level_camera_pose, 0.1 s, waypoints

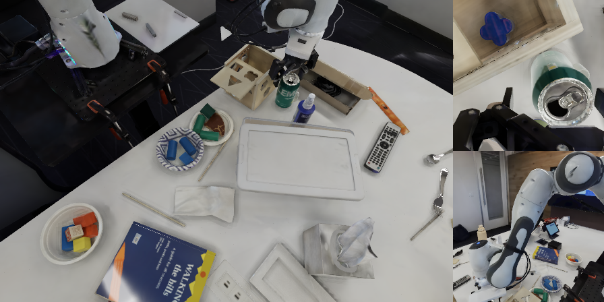R 206 619 569, -4 100 0, 93 3 37, 87. Camera 728, 1 89 45, 100 -1 0
R552655392496600500593503537087

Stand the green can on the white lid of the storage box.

R554657393499600500593501536065
